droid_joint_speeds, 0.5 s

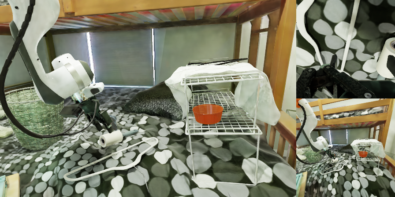R joints -1 12 28 -143 -69 158 73, 442 232 138, 36 -11 -93, -24 95 -21, 83. Camera 221 -488 492, 50 82 -29, 84 -54 -5

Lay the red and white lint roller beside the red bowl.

[0.16, 0.10, -0.02, 0.08, -0.32, -0.03, 0.37, 0.00]
